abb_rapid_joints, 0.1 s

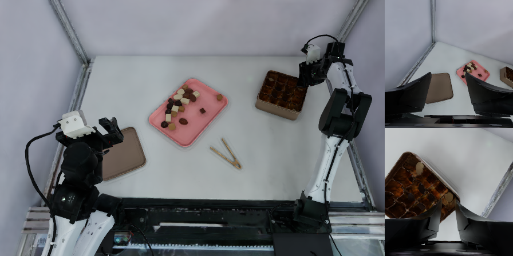R joints -16 140 121 -39 -23 -30, 569 -413 69, 58 25 -77, 37 -93 -2, 30. L joints -15 17 36 -24 -27 -13, 213 324 296, 97 22 -7, 23 -95 21, 90. Camera -178 35 946, 51 2 -86, 2 -100 -1
T_ROB_R: MoveAbsJ [-15.9,139.6,121.3,-39.1,-23.4,-29.8], vmax, fine, tool0;
T_ROB_R: g_MoveTo 30.2;
T_ROB_L: MoveAbsJ [-15.0,16.6,35.6,-23.7,-27.5,-13.3], vmax, fine, tool0;
T_ROB_L: g_MoveTo 89.8;

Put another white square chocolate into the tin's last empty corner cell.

T_ROB_R: MoveAbsJ [-16.0,135.7,120.5,-38.9,-23.3,-29.9], vmax, fine, tool0;
T_ROB_R: g_MoveTo 29.6;
